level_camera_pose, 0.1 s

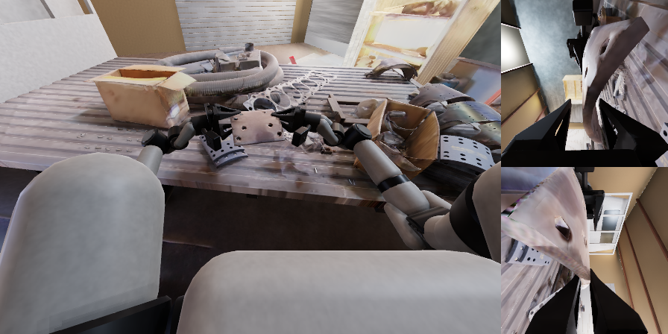R 79 277 495, -95 1 32, 0 -100 1, 12. L -40 277 478, 95 -1 31, 1 100 0, 45. Base. Camera 536, 0 72 70, 100 0 0
R520569374405501532500400501012 L490569369595499531501600500045 B500500500

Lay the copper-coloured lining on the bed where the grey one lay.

R520569374405501532500400501000 L490569370595499531501600500000
